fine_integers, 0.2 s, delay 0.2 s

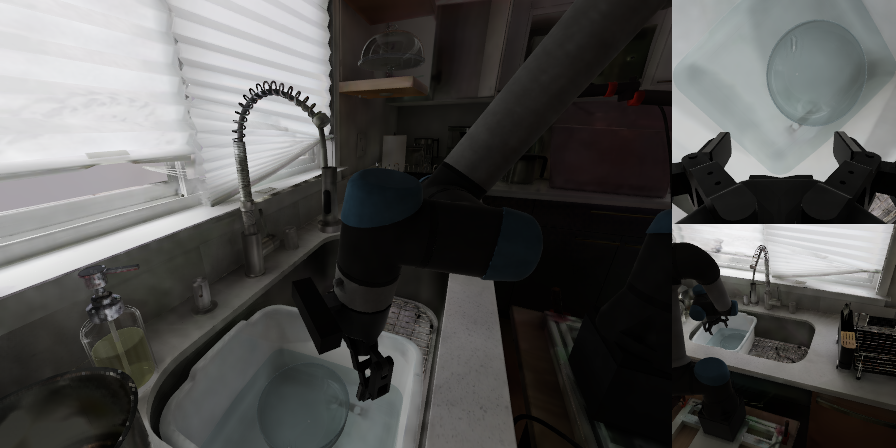R 452 259 19, 17 -9 -98, 77 -61 19, 85. Camera 334 544 368, 40 -85 -35, -91 -42 -2
45206,25930,1902,26790,13058,1652,8495

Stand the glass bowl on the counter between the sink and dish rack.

47524,26928,-11280,24032,16846,2045,8494
